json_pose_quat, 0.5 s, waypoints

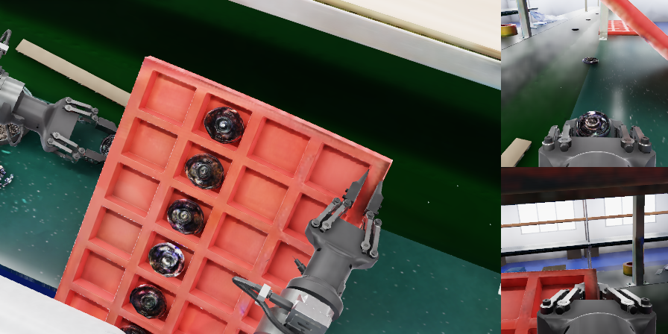R 434 -225 218, 99 -8 -9, -9 -99 -8, 19. L 421 176 28, 14 -90 -42, -99 -16 0, 49. Camera 38 -222 984, 41 17 -90, 39 -92 0
{"right": {"position": [0.434, -0.225, 0.218], "rotation": [0.001, 0.736, -0.058, 0.674], "gripper": 0.019}, "left": {"position": [0.421, 0.176, 0.028], "rotation": [0.350, 0.640, -0.548, 0.410], "gripper": 0.049}}

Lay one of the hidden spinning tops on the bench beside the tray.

{"right": {"position": [0.401, -0.258, 0.190], "rotation": [0.009, 0.736, -0.108, 0.669], "gripper": 0.000}, "left": {"position": [0.370, 0.225, 0.015], "rotation": [0.342, 0.649, -0.538, 0.416], "gripper": 0.006}}
